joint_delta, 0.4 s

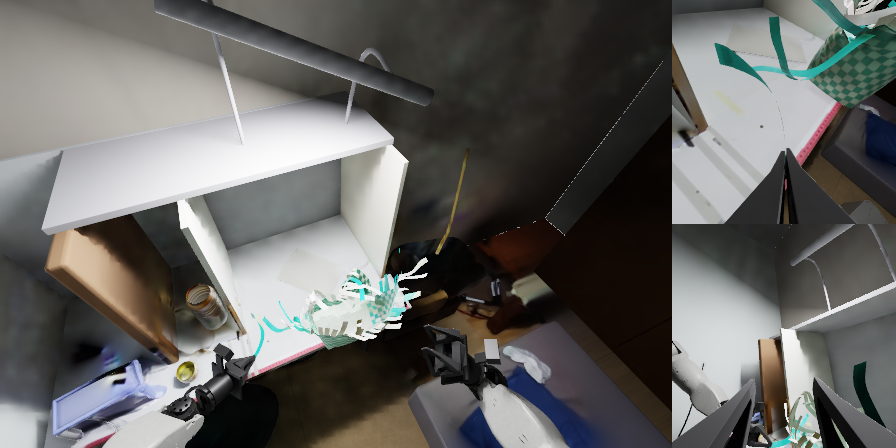R joints 11 -25 17 81 -66 33 82, 399 -139 314, 28 74 62, 96 -27 -11, 49. L joints -6 50 -42 -79 53 -15 15, 441 294 78, 73 -52 -44, -47 -85 23, 1. Torso joints -60. Base. Camera 155 61 958, 67 -1 -74, -2 -100 0

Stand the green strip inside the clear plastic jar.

R500500500500500500500501 L442508571453634525518499 B500500500
